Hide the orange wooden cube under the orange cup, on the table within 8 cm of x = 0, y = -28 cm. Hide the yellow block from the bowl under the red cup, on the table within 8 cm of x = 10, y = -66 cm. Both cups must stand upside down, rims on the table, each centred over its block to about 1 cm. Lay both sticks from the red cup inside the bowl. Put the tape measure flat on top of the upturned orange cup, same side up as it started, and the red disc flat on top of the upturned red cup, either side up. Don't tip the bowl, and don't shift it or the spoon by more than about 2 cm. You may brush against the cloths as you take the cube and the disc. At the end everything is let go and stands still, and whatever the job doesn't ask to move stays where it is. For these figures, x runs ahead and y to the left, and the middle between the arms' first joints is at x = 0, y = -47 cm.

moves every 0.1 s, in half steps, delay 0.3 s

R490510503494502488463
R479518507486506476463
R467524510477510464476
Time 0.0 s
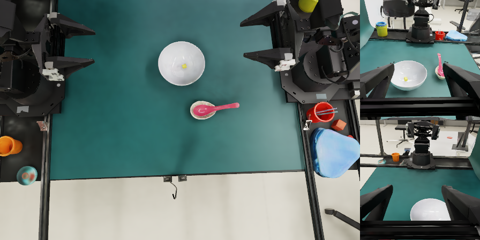C579 R533619319400505494494499600068 L449624315600506506507495400068

R460522512472514458494
R458530515467518449500
R455532518465524444500
R457534520468528444500
R459532524470528444500
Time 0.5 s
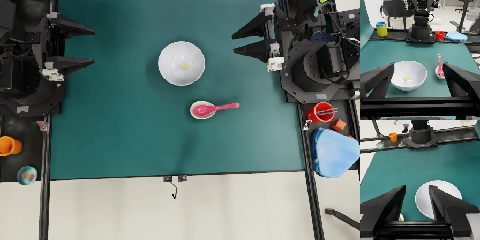C579 R528628320406533497503518598031 L449624315600506506507495400068

R460532522472530445500
R463532522469536448500
R462534519471538449500
R461534520471540449500
R459538524475544450500
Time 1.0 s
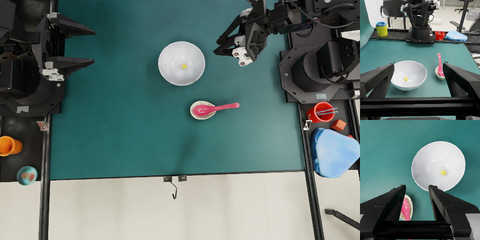C579 R521638323428569501534533588031 L449624315600506506507495400068

R456540524477546452500
R454548523480548454500
R452552523482550455500
R453554521486548459500
R456556524490544461500
